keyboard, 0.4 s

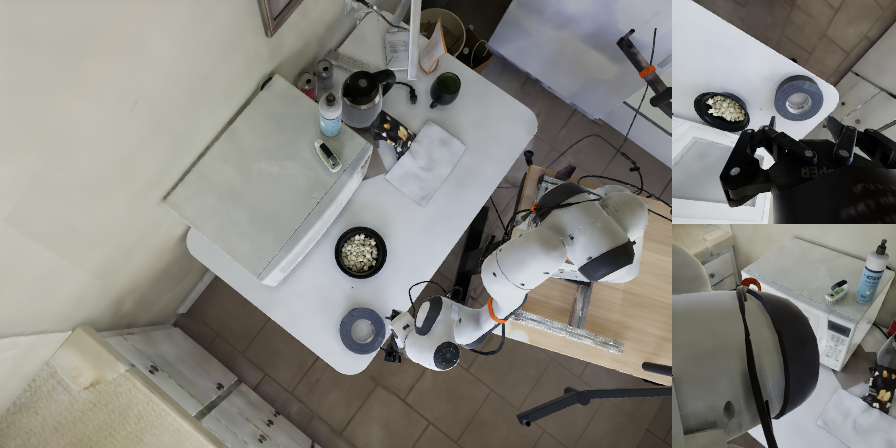R 166 1435 -89, -32 94 10, -18 5 -98, 88. Camera 1620, 1 99 17, 100 -1 0

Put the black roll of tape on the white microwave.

> a26 f44 s25 q2 j4
